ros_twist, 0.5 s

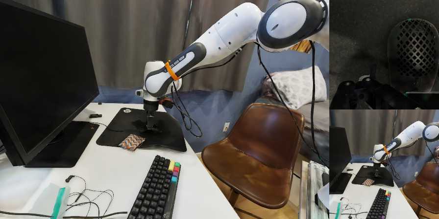R 715 131 13, 0 0 -100, -77 63 0, 88. Camera 214 593 398, 62 -70 -36, -71 -69 12

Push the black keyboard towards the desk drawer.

twist: {linear: {x: -0.093, y: 0.104, z: 0.121}, angular: {x: 0.01, y: -0.01, z: -0.14}}
gripper: {position: 0.088}
